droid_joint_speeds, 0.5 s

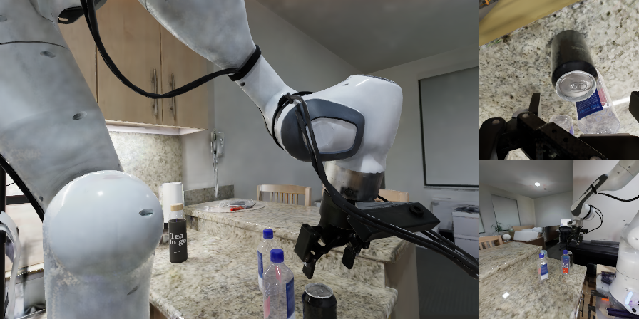R joints -10 -24 -25 -157 14 131 -106, 339 -147 174, 14 31 -94, -90 43 0, 88. Camera -91 -343 384, 72 70 2, 70 -72 -4

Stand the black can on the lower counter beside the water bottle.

done
